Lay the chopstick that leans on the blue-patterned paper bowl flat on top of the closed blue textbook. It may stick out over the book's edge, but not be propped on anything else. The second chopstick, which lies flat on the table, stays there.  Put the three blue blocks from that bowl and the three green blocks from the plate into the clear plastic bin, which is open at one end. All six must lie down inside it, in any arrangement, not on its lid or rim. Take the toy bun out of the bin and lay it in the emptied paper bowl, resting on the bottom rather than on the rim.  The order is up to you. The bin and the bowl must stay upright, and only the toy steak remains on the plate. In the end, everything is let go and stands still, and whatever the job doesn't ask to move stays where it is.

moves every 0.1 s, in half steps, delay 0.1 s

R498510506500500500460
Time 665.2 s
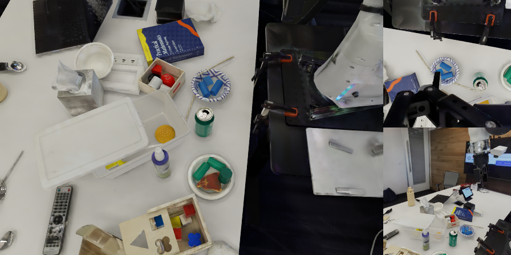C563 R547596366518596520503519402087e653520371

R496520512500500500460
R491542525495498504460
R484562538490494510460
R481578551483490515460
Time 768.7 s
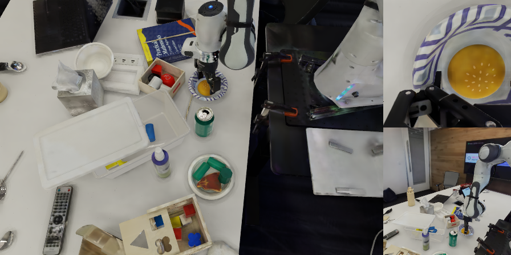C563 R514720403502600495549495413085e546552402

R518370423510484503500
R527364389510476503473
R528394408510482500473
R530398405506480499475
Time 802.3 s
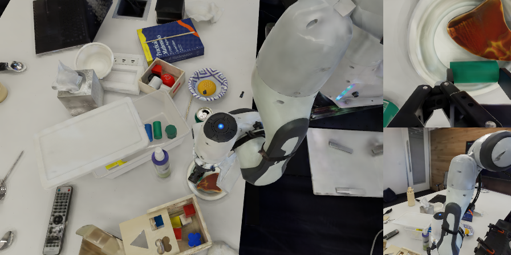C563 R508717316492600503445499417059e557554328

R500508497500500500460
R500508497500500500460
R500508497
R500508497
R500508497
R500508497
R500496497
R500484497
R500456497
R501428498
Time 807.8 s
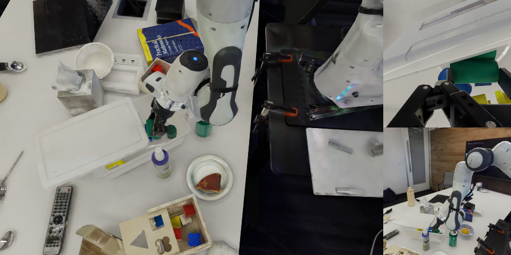C563 R466712354460592494515500401061e537562365

R502496501500500500509
R499478502
R500464503
R512440504
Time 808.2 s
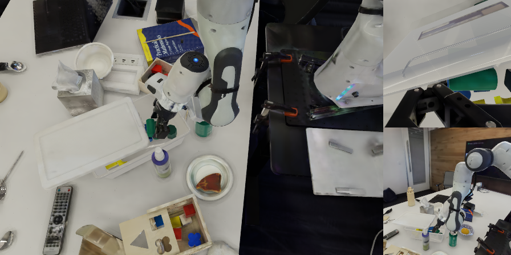C563 R467713354461592494515500401073e537561365

R524416505
R541376509500500503515
R554346511500500503515
R559348512500500503513
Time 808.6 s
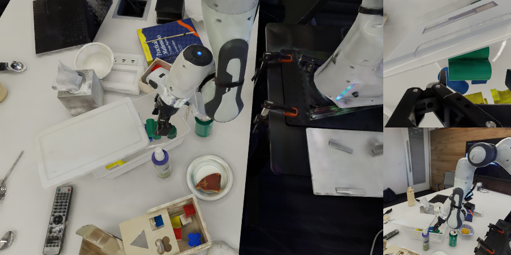C563 R470705354461592494515500401079e540555365

R559360512
R548402509
R534438508
R521464506
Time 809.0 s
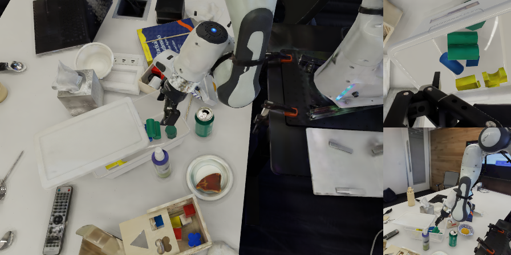C563 R476689355460591494515500401088e549540367

R509480504
R505486504
R500486503
R499484504
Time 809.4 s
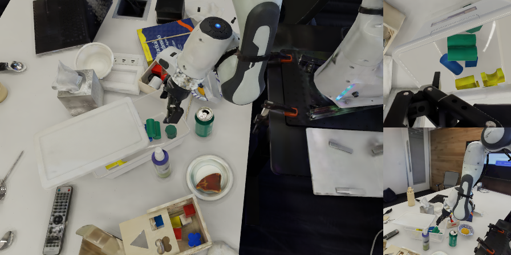C563 R478687355460592494515500401088e551538367

R498486503
R500490503
R500496503
hold
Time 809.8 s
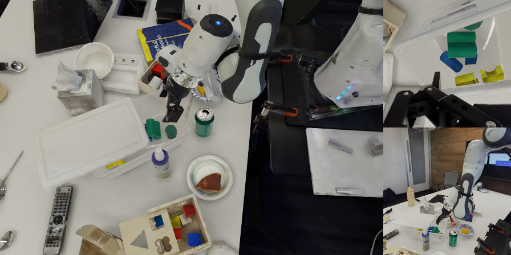C563 R478685355460591494515500401088e552536367

hold
R499504502
hold
hold
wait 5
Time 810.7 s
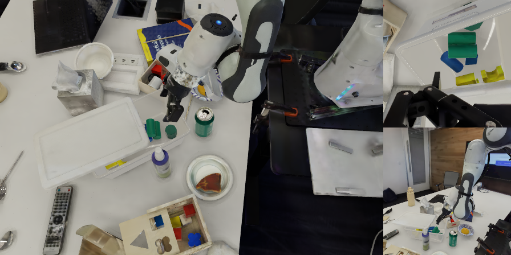C563 R478685355460592494515500401088e553536367

hold
hold
hold
hold
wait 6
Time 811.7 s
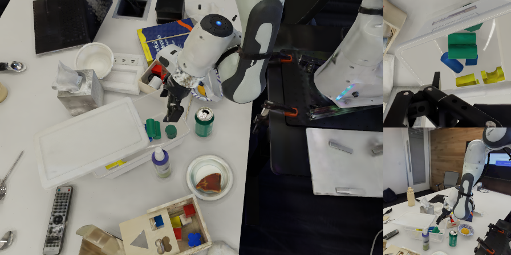C563 R478685355460592494515500401088e552536367

hold
hold
hold
hold
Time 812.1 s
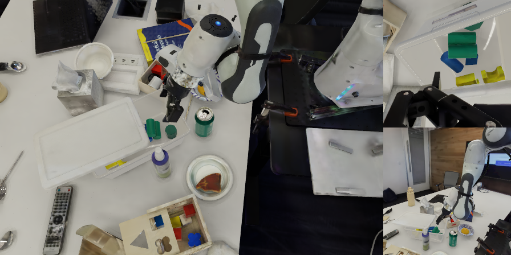C563 R478685355460592494515500401088e552536367

done
